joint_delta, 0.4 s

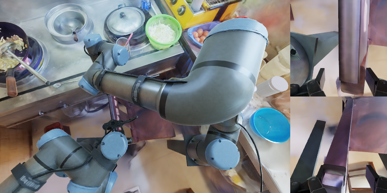R joints -30 -122 -87 -77 108 45, 335 182 75, -40 -9 -91, 21 -98 1, 65. L joints -127 -44 -154 -79 97 -50, 46 146 78, -2 17 -99, 21 -96 -17, 65. Camera 68 12 765, 32 -2 -95, -3 -100 2

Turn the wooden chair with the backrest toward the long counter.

R484503497517496529499 L584548490471509626499
